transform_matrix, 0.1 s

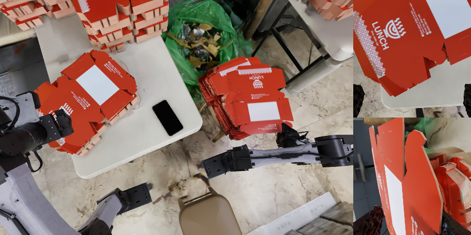R 51 -606 20, 84 -31 -44, -40 17 -90, 50. L 279 277 471, 49 1 -87, 0 -100 0, 94. Camera 42 -11 984, 25 -9 -96, -34 -94 0
right matrix: -0.357 -0.403 0.843 0.051 -0.934 0.172 -0.313 -0.606 -0.018 -0.899 -0.438 0.020; gripper: 0.050
left matrix: 0.870 0.005 0.493 0.279 0.002 -1.000 0.006 0.277 0.493 -0.004 -0.870 0.471; gripper: 0.094

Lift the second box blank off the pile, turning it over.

right matrix: -0.356 -0.408 0.841 0.050 -0.934 0.167 -0.315 -0.606 -0.012 -0.898 -0.440 0.018
left matrix: 0.870 0.005 0.493 0.279 0.002 -1.000 0.005 0.277 0.493 -0.004 -0.870 0.471
